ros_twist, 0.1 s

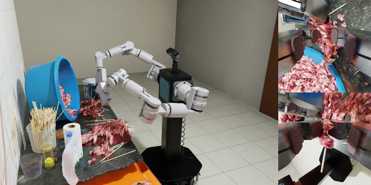R 587 -93 870, 4 65 -76, 28 -74 -62, 17. L 626 -72 881, 14 -78 -61, -21 58 -79, 44. Base. Head 0 30. Camera 787 1795 1640, -25 -91 -34, -97 26 0

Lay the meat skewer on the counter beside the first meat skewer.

right_twist: {linear: {x: 0.000, y: 0.000, z: 0.000}, angular: {x: 0.00, y: 0.00, z: 0.00}}
right_gripper: {position: 0.016}
left_twist: {linear: {x: 0.016, y: 0.050, z: 0.048}, angular: {x: -0.01, y: -0.01, z: 0.03}}
left_gripper: {position: 0.055}
cmd_vel: {linear: {x: 0.000, y: 0.000}, angular: {z: 0.00}}
head: {pan: 0.00, tilt: 0.00}
